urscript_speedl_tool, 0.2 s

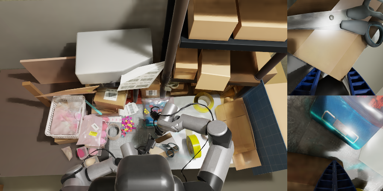R 118 1309 319, 0 100 0, 77 0 64, 0. L 63 1311 151, 46 89 5, 85 -42 -33, 50. Camera 1369, 0 92 39, 100 0 0

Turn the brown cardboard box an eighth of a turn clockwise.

speedl(in_tool([-0.071, 0.052, -0.008, 0.00, 0.00, 0.00]), a=5) # right
rq_move(255) # right
speedl(in_tool([0.004, -0.005, -0.004, 0.01, 0.01, 0.02]), a=5) # left
rq_move(134) # left
